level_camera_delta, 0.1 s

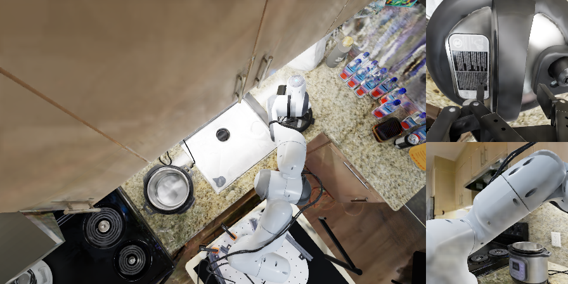R 456 1444 495, 26 96 -9, 29 1 96, 60. Camera 1690, 0 98 22, 100 0 0

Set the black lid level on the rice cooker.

R503508498502500500501
